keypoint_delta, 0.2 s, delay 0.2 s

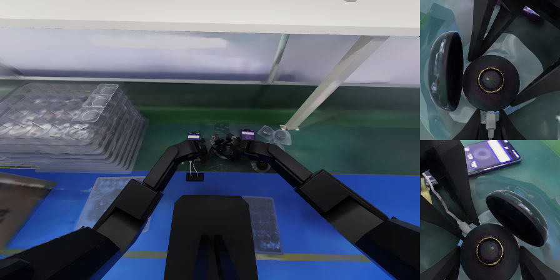R 74 544 258, -73 60 32, 39 -1 92, 55. L 29 549 246, 64 71 29, 41 1 -91, 17. Base. Camera 569, 1 87 49, 100 -1 0

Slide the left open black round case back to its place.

R499500501493500484505501515 L500491498505498494502499502 B500500500
